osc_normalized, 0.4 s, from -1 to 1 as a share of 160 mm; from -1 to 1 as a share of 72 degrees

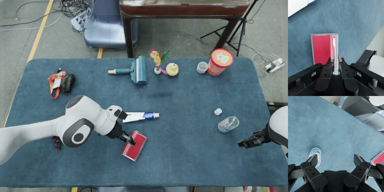R 335 -417 237, -2 22 -98, -38 90 21, 85. L 358 28 72, -33 -57 -76, -39 -65 65, 9. Camera 239 -27 856, 41 -1 -91, -2 -100 0

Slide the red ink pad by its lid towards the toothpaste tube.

[0.000, 0.000, 0.000, 0.000, 0.000, 0.000, -0.99, 0.000, 0.000, 0.000, 0.004, 0.004, 0.005, 0.99]
